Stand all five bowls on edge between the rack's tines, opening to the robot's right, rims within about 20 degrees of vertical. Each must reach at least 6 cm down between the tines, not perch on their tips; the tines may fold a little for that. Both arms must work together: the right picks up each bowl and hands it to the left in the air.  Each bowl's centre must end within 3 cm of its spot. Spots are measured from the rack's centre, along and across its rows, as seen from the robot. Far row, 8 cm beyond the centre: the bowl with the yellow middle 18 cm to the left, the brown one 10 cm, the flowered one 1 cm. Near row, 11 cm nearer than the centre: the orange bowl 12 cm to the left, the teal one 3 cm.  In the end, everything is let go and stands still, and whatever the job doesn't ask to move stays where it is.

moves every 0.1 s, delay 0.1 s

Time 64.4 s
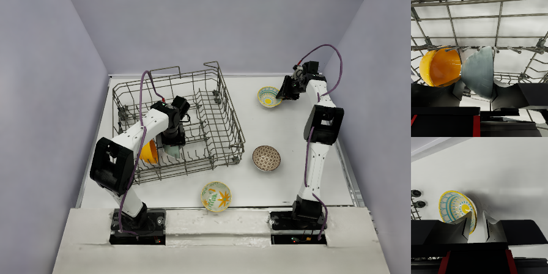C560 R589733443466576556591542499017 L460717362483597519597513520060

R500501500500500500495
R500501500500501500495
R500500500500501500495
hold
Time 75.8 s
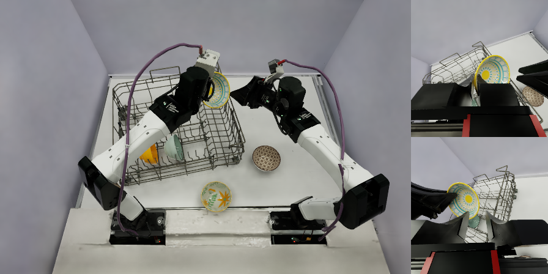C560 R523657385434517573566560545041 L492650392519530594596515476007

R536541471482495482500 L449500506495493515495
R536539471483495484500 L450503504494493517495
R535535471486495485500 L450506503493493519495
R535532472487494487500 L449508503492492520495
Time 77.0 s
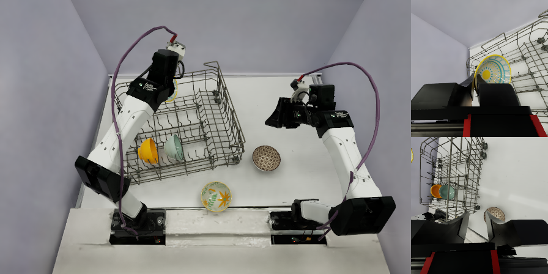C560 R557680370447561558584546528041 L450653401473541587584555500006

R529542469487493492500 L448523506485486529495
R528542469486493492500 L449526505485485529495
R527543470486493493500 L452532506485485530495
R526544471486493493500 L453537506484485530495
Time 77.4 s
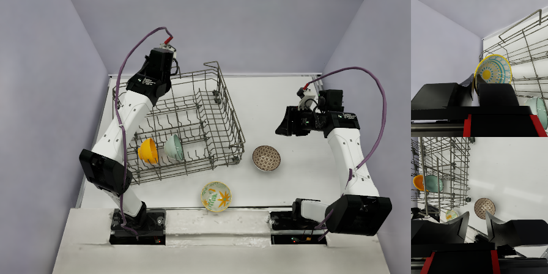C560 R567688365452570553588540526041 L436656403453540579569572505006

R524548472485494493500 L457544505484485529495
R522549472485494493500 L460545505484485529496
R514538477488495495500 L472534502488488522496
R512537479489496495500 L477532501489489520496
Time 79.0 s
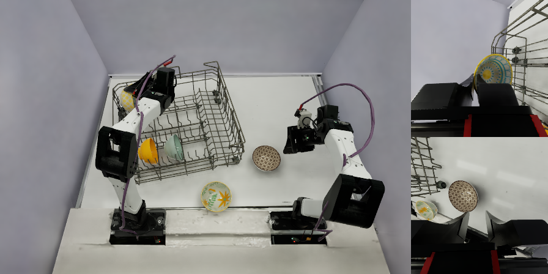C560 R579713357462585537592530525041 L419678407421522558531595507006

R497515489494499501500 L493521492489496507496
R497512489494499501500 L493519492489496507496
R497512488494499501500 L493518492489496507496
R496512488493499501500 L493518492489497507496
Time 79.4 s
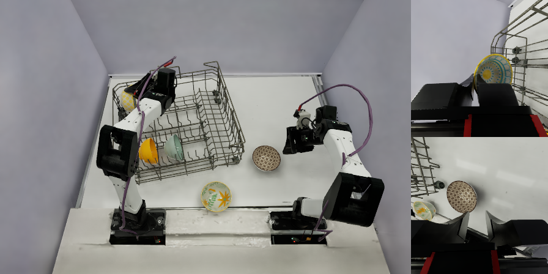C560 R579714358462585537592530526041 L419679408421521557530595508006

R496512488494499501500 L493519492488497506496
R497511489494500501500 L494518493489497505496
R498507491496500501500 L495512494492498504496
R499502495 L497506495495499503496
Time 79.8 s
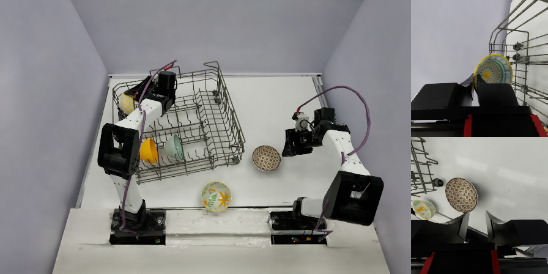C560 R578717356462586534592531525041 L418683407419521554527596502006

R499501497 L498501496497500502496
R499500497 L499497498
R499500497 L500496499
R499500498 L500496499
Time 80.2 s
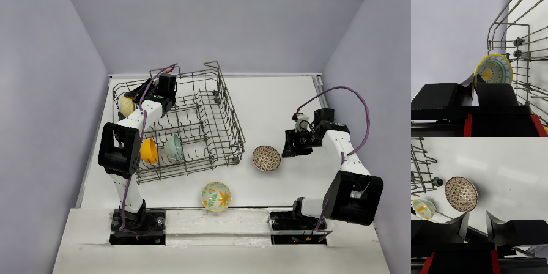C560 R578717355462586533592531525041 L417684406418522553524597498006

L500496499
L500496499
L500496499
L500496499
L500496500
L500497500
L500497499
R496509503 L500504501499499501496
R492519506 L500512503497498503496
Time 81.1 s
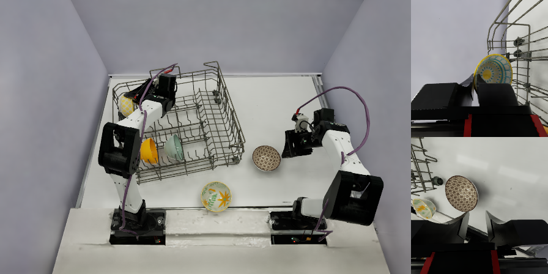C560 R578717354461586532592532524041 L417684406418521553524597498006

R489529511 L501519504496498504496
R488533518 L501526506494498505496
R490533524504502499500 L502534508493499503496
R490530526505502499500 L503539509492500501496
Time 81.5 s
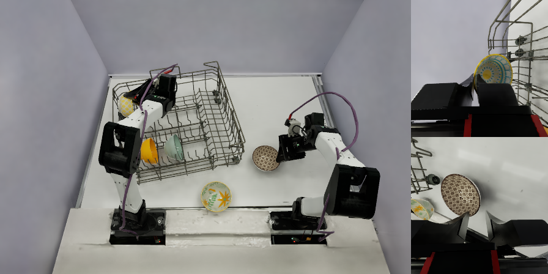C560 R574726353460587527591534525041 L417685406416520551522598497006

R495519524506503499500 L503533508494500500496
R499509521506503499500 L503533507495501499496
R502500517507503498500 L504534506495501498496
R503498514506502498500 L503532506495501498496
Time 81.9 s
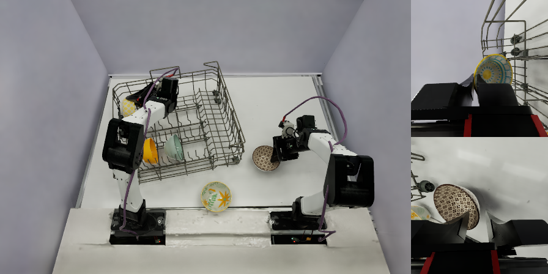C560 R571733357460587528591534524041 L417691407416521550520598492006

R502499510504501499500 L503535506494501499496
R502499508503501499500 L503535506493501499496
R502499507 L503534506493501499496
R502499505 L503532506494501499496
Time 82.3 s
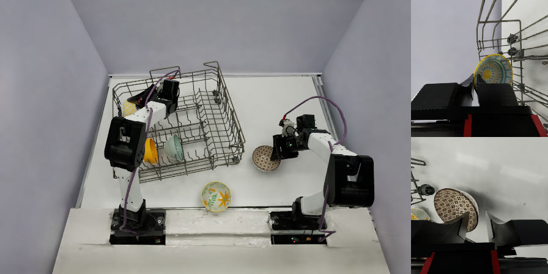C560 R571733359461587531591533524041 L418695407416522549520597490006

R501499503 L503530505494501499496
R501499502 L503528505494501499496
L502529505494501499496
L503529505494502500496
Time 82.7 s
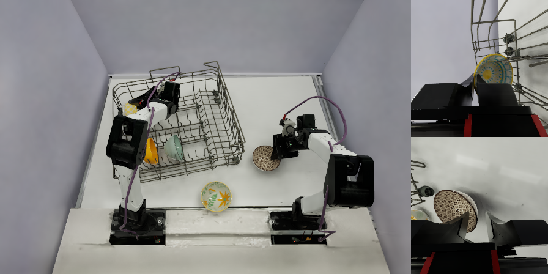C560 R572733359461587532592532524041 L418698407416523548520597487005

L503527505494502500496
L502524505495501499496
L502522505496501499496
L502521505496501499496
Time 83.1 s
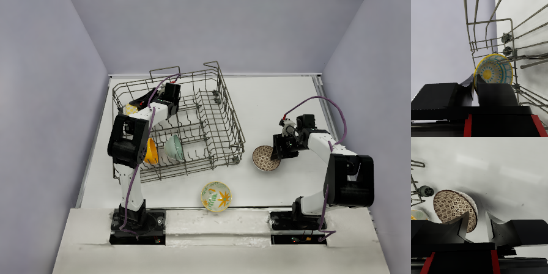C560 R572733359461587532592532524041 L418700407415524548519597486005

L502519505496502499496
L503519505497502499496
L502517504497501499496
L502512503
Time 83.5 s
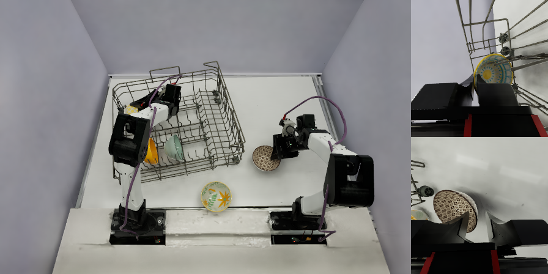C560 R572733359461587532592532524041 L418703408416525547519597483005

L501504502
L501498501
L500496501
L500496501
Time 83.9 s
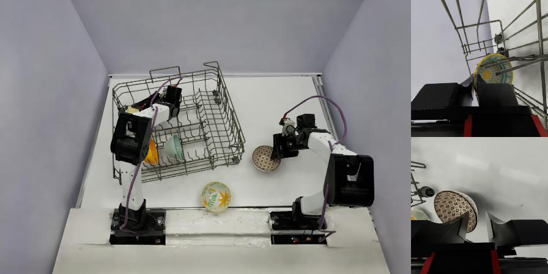C560 R572733360461586532592532524041 L418706408416526547519596481005

L500496501
L500496501
L500496501
L500496501
L501496501
L500496501
L500497500
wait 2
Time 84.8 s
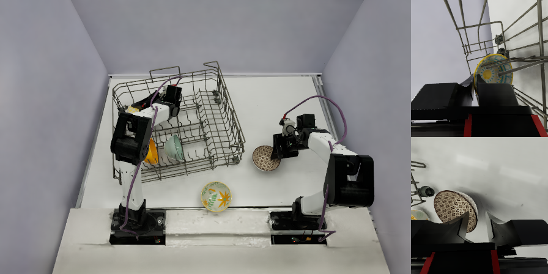C560 R572733360461587532592532524042 L418706409416526548520596482005

hold
R500500500500500500460 L500499499500500500514
R500500500500500500460 L500499499500500500514
R500500500500500500472 L500499500500500500512
hold
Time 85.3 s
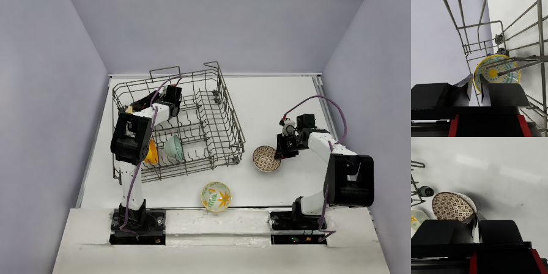C560 R572733360462587531592532524005 L418706409416526547520596481018

hold
hold
hold
R499490501502500501496 L509497494
R499480501502499502496 L518494489
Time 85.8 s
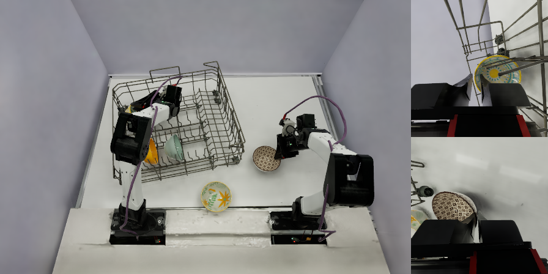C560 R572733359462587531592532524005 L418706409416526547520596481018

R499465501504499505496 L527490484
R499452502507498509496 L535486481
R499456501507498510496 L530487482
R498453498507496514496 L526481480501500499500
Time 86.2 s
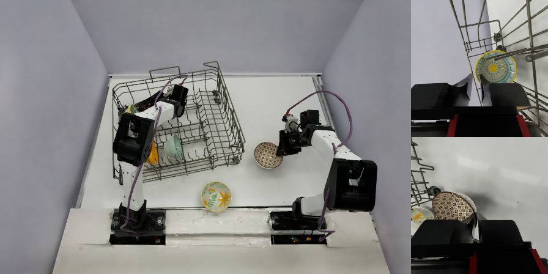C560 R573725361460585535591533525005 L425703406417527548520596481018

R496450496508494518496 L522475478501499497500
R493443497510493523496 L524462477501500493500
R489437499513493525496 L528451477502501489500
R480436500514492526496 L530455474501503483540
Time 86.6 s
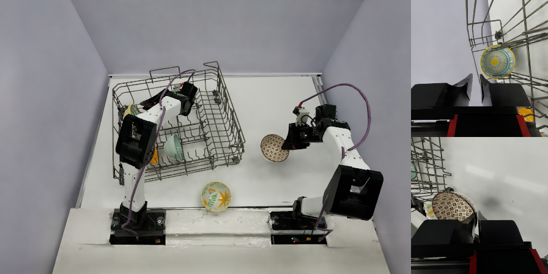C560 R575711362449576540586543528005 L433694403418529549524596484018

R475436500514491527496 L530465472499504477540
R472439501513491527496 L527479472496504475540
R472439502513492526496 L527488475495505474526
R475450501511494522496 L523497480494504479521
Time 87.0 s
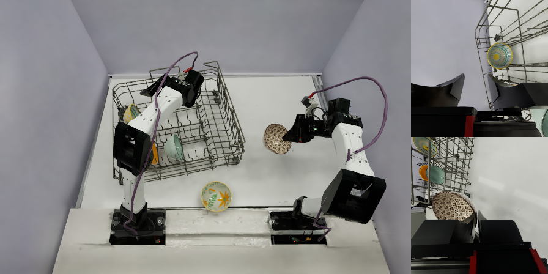C560 R571696364434559545575555538005 L441679397427542554543590488067

R475450502511494522496 L524499481494505479510
R474448504511495523496 L526497482495505478500
R476451506511495521496 L525497484496505480500
R473449510512495521496 L528493483498505477500
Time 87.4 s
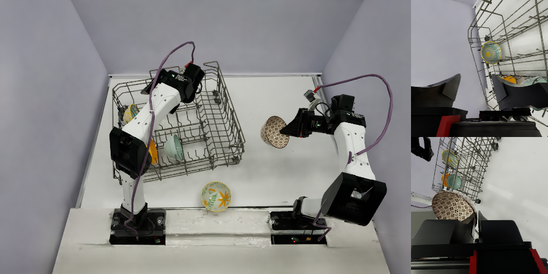C560 R566686366424545548565563544005 L446675393439556556559580485082

R468447511513495521496 L530491481498506475500
R472456509511495517496 L526495485498505480500
R471461508510495516496 L528493484498505478500
R472468509507495515496 L531493483498506476500
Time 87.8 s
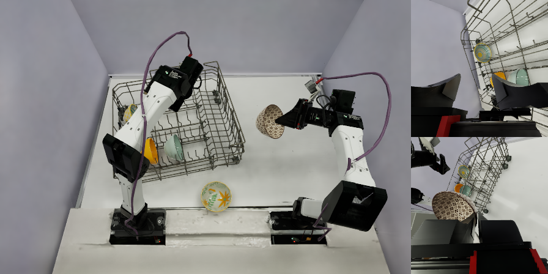C560 R559674370419529551555566551005 L452669390453565559573567484082

R467473513506495514496 L536491482498507472500
R465473515507495513496 L539488480499507470500
R465474517507496512496 L540486480499508469500
R467478521506498511496 L541486480499508468500
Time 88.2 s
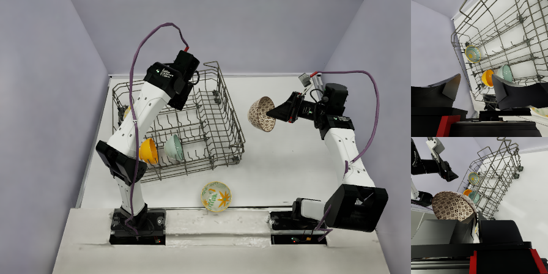C560 R550667373414517547545569557005 L459664386472573563586549482082

R468483525505501509496 L542488480498508468500
R469487527505502508496 L543488481498508468500
R469488527505503507496 L543487482499509468500
R469487528506504506496 L544485483499509467500
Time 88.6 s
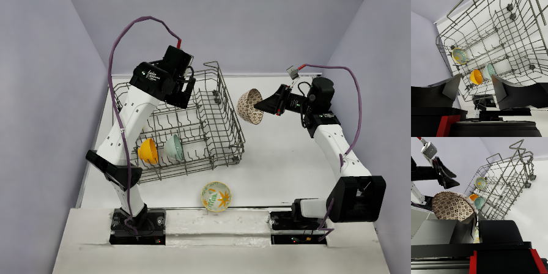C560 R539664378411510544537571560005 L466658380496576565595524478082

R468485528506504505496 L545483485500509466500
R468481529508504505496 L546485487500509466500
R468477530509504505496 L548488489500509467500
R469477530510505505496 L548488491500509467500
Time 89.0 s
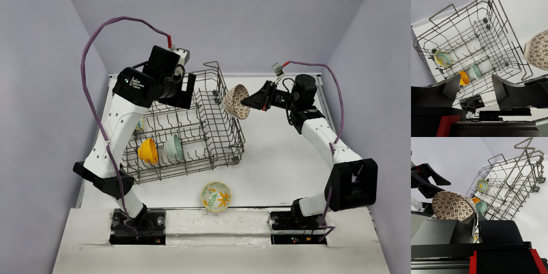C560 R528665384410508543535573559005 L474651373521572566596497473082

R479478523509505505496 L540491497500508475500
R482479521509505505496 L538490498500508476500
R484479519509505505496 L536490499500507478500
R482477520509504505496 L534493499500507479500
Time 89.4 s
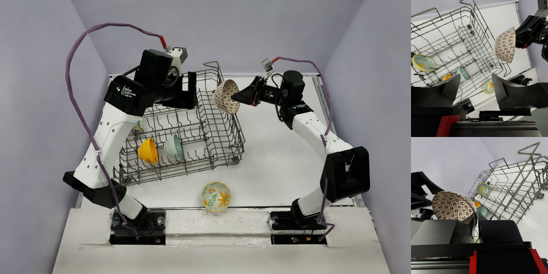C560 R520665389410507543534573559005 L481647370539564566592476469082

R484479516509503504496 L529494500500506483500
R491479512508503504496 L527493500501506484500
R497479509508504504496 L526493501501506485500
R500478507508504504496 L526496501500506486500
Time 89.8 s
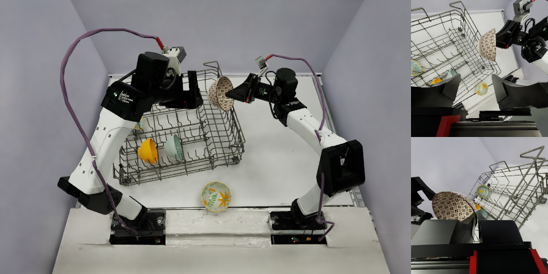C560 R516665392410506543534573559005 L485644368548558566587464467082

R500478506508503504496 L525496501500506487500
R499479506508503504496 L524496501500506488500
R499479505508502504496 L524497500500506488500
R499480505508502503496 L523497500500506489500
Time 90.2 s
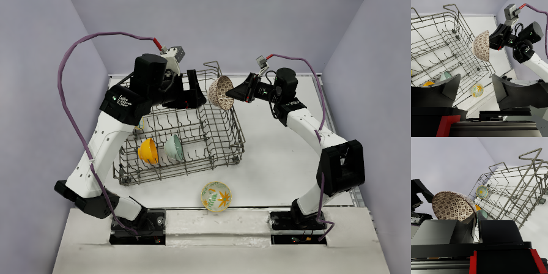C560 R516664393411505545534573559005 L488642367554552566583456466082

R499483503507501503496 L520499501500506491500
R499489502505501502496 L518500503500505493500
R500495500 L517503503500505495500
L516504504499505496500
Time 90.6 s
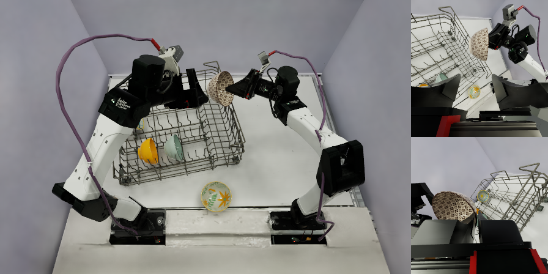C560 R516660394411500546533570564005 L489641366557549566581452466082

L515505503499505497500
R500502499 L515505503499505497500
R501503499 L513505503499505498500
R501503499 L510505503499504499500
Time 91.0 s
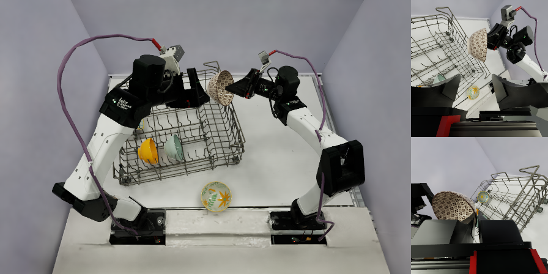C560 R516659394411499546533569564005 L491641367559547565579450464082

R500503499 L507504503
R500503499 L505505503
R500503499 L502505502
R501502499 L500503501
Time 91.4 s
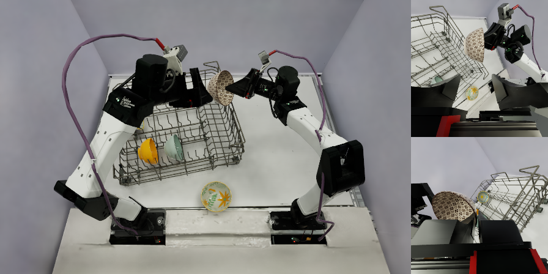C560 R516659394411499546533569564005 L493641367562547563577449462082

R500503499
R500503499
R500502499
R500503499 L506505505
R500503499 L513510511501499502500
R500502499 L519515517501499503500
R500502499 L522519522501498503500
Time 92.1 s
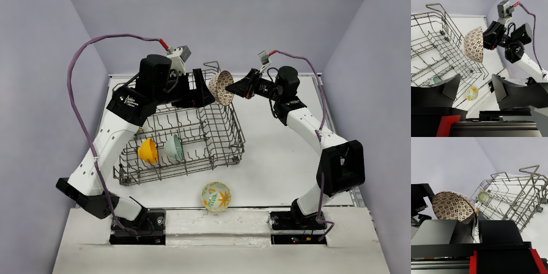C560 R516660394411499546533569564005 L496643368563548561577449461082

L519519527502497502500
L517517529503497501500
L510509522503497500500
L510506520503497499500
